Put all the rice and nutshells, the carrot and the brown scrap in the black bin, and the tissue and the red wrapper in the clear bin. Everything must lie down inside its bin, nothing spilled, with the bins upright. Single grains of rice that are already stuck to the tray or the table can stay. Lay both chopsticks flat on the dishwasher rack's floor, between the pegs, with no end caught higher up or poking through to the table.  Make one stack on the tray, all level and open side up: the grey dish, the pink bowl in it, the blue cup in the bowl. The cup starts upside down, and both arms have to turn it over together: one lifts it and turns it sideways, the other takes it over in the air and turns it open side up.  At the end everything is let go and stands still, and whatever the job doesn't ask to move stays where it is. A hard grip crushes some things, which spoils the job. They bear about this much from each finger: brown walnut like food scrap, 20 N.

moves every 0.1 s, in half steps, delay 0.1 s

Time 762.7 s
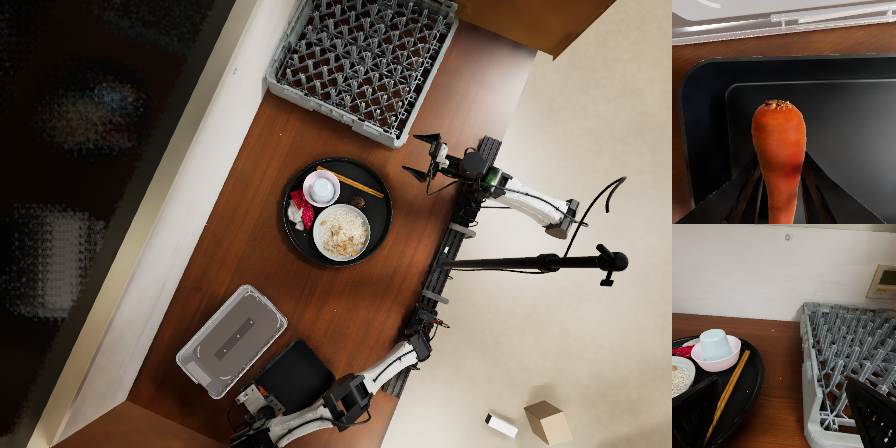C585 R552831336407511536536495593094 L443870150481595524576499565029

L497496503507502504490
L497496503506502503490
L497496500
L494496500
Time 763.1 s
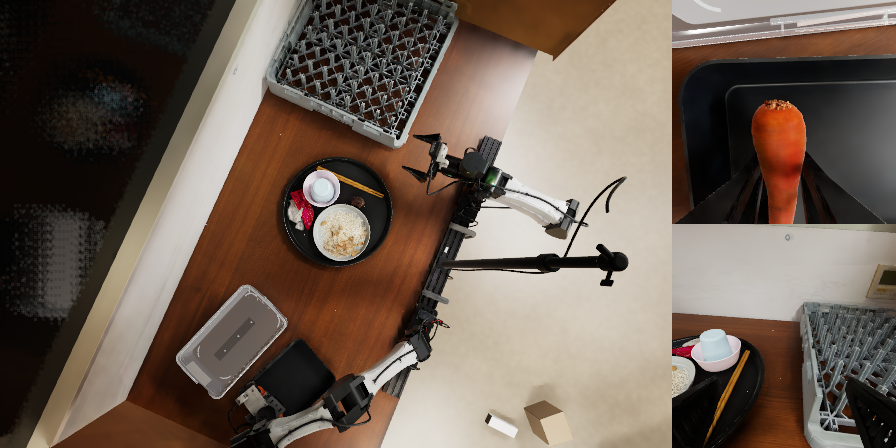C585 R552831336407511536536495593094 L444870151480594526576498565029

L493492499
L494490497
L496492496
L497492497
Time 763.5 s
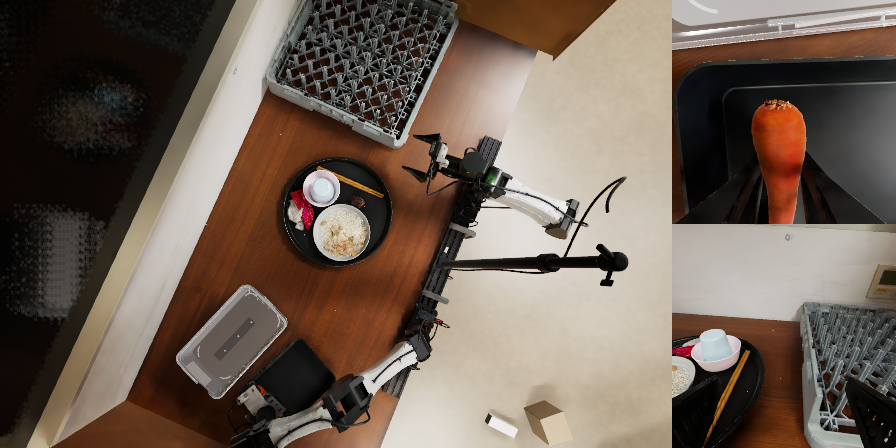C585 R552831336407511536536495593094 L443870151480594527577498564029

L497494497
hold
hold
hold
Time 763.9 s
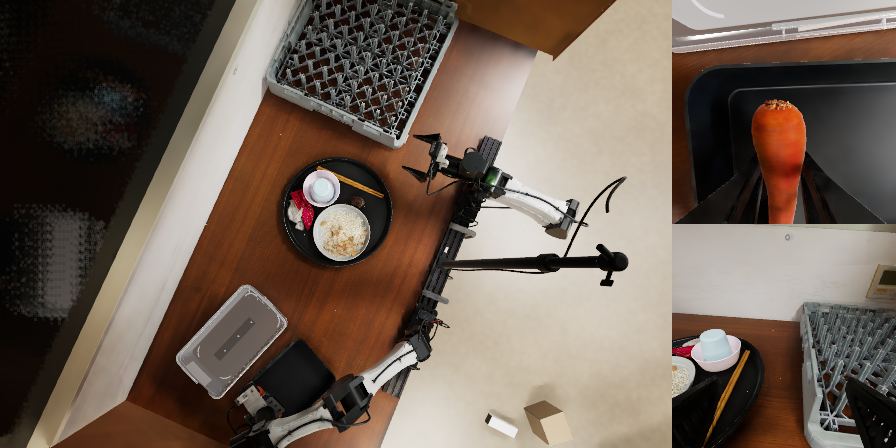C585 R552831336407511536536495593094 L443870151479594527577498564029

hold
L501500499500500500516
L501500499500500500516
L493476496499500504510
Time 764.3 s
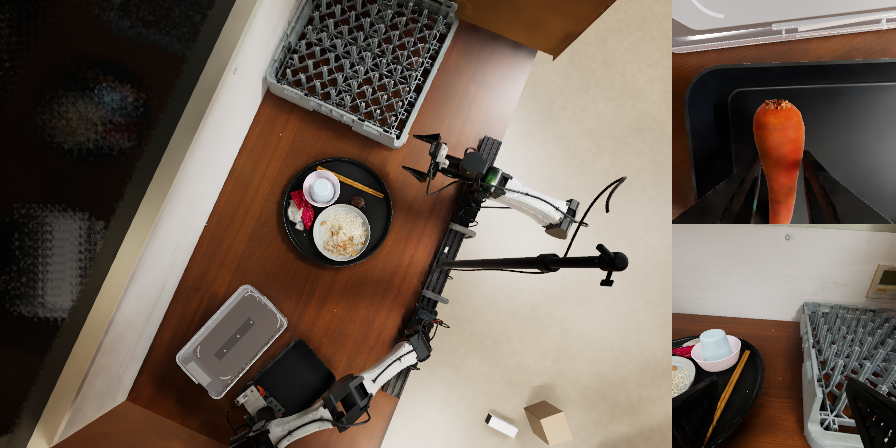C585 R552831336407511536536495593094 L443870151479594527577498564038

L486456492496500507500
L492424503493502510500
L502404516494504509500
L538394556494510506500
